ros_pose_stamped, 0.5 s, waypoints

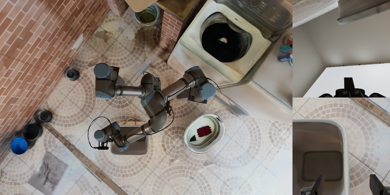R -572 297 660, -36 -7 -93, -17 98 -1, 70. L -251 -265 250, -79 -58 21, 61 -70 36, 0. Camera -168 33 2199, 3 0 -100, 19 -98 0
right_pose: {position: {x: -0.5716, y: 0.2973, z: 0.6601}, orientation: {x: 0.086, y: -0.978, z: 0.019, w: 0.187}}
right_gripper: {position: 0.0705}
left_pose: {position: {x: -0.2511, y: -0.2647, z: 0.2500}, orientation: {x: 0.624, y: 0.079, z: -0.681, w: 0.376}}
left_gripper: {position: 0.0002}

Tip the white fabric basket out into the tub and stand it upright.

right_pose: {position: {x: -0.5714, y: 0.2983, z: 0.6629}, orientation: {x: 0.086, y: -0.978, z: 0.019, w: 0.188}}
right_gripper: {position: 0.0702}
left_pose: {position: {x: -0.2511, y: -0.2646, z: 0.2500}, orientation: {x: 0.623, y: 0.080, z: -0.681, w: 0.377}}
left_gripper: {position: 0.0003}
